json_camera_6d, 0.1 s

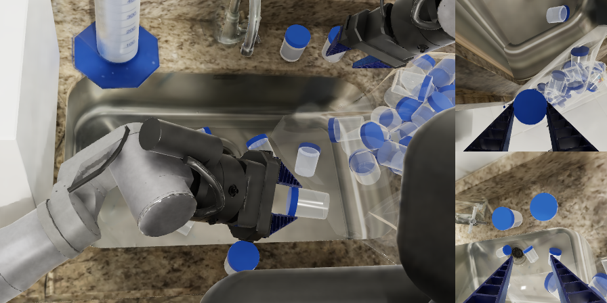R 197 -159 912, -43 6 90, 87 29 39, 56. L 96 74 793, 63 16 76, 16 -98 8, 45. Camera 954, 17 -44 -88
{"right": {"position": [0.197, -0.159, 0.912], "rotation": [0.239, -0.956, 0.173, 0.872, 0.289, 0.394], "gripper": 0.056}, "left": {"position": [0.096, 0.074, 0.793], "rotation": [-0.760, -0.075, 0.646, 0.163, -0.984, 0.077], "gripper": 0.045}}

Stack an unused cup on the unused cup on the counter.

{"right": {"position": [0.169, -0.142, 0.897], "rotation": [0.537, -0.730, 0.422, 0.746, 0.645, 0.166], "gripper": 0.055}, "left": {"position": [0.104, 0.087, 0.773], "rotation": [-0.585, -0.480, 0.654, 0.460, -0.860, -0.220], "gripper": 0.032}}
